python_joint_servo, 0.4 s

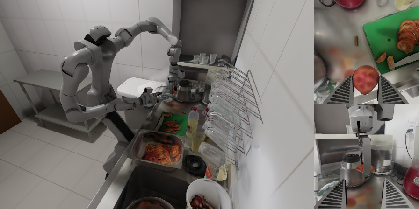R joints -92 -18 -40 -123 -5 -15 18, 334 239 225, 49 85 -18, 87 -50 0, 79. L joints -68 69 155 -113 -130 61 29, 389 338 221, 5 -1 -100, -31 -95 0, 54. Camera 656 -802 878, -28 77 -56, 94 34 0
right.servo_j([-1.609, -0.310, -0.699, -2.150, -0.082, -0.259, 0.307])
right.gripper.move(0.079)
left.servo_j([-1.194, 1.196, 2.699, -1.973, -2.265, 1.056, 0.504])
left.gripper.move(0.054)

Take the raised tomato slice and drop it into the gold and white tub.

right.servo_j([-1.520, -0.191, -0.751, -2.021, -0.094, -0.274, 0.284])
right.gripper.move(0.070)
left.gripper.move(0.053)
